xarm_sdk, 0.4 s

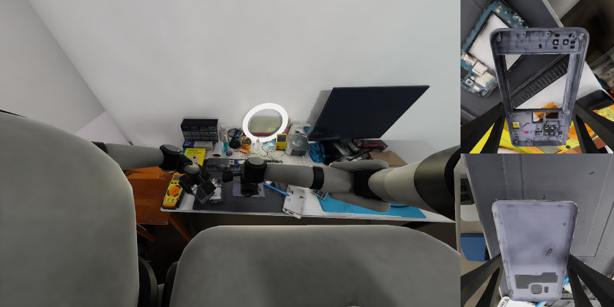R 390 -13 63, -1 0 -100, 100 -3 -1, 70. L 391 208 75, -1 0 -100, -74 67 1, 71. Base. Camera 66 60 617, 70 0 -71, 0 -100 -1
right.set_servo_cartesian([389.7, -13.5, 63.1, -179.6, -0.3, 88.1])
right.set_gripper_position(664)
left.set_servo_cartesian([391.0, 208.4, 75.5, 179.5, -0.1, -132.1])
left.set_gripper_position(675)
base.move(0.0, 0.0, 0.0)

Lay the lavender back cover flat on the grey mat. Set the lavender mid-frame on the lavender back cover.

right.set_servo_cartesian([388.5, -3.7, 32.6, -179.2, 0.0, 89.1])
right.set_gripper_position(566)
left.set_servo_cartesian([391.0, 208.2, 75.5, 179.5, -0.1, -132.2])
left.set_gripper_position(579)
